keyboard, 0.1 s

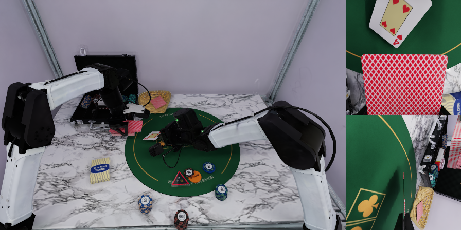R -41 573 535, -67 54 51, -42 -84 34, 0. L -180 538 546, 18 98 0, 2 -1 -100, 63. Camera 637, 1 65 76, 100 -1 0

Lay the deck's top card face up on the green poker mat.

R> d1 x1 L> x5
